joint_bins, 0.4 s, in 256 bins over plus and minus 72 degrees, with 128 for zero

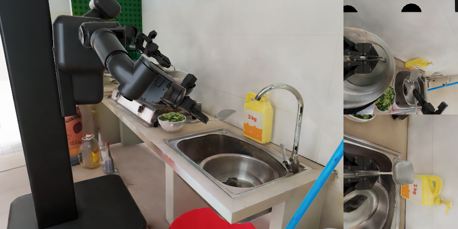R joints -5 -68 36 -129 -78 16 -46, 459 -245 303, 76 8 -65, 10 -99 0, 11. L joints 22 95 23 -119 56 19 -32, 488 230 510, 51 -61 -61, -86 -40 -33, 8. Camera -194 -1249 709, 41 86 -30, 90 -43 0

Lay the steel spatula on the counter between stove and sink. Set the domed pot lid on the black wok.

128 128 128 128 128 128 128 0 134 127 125 130 122 120 132 0
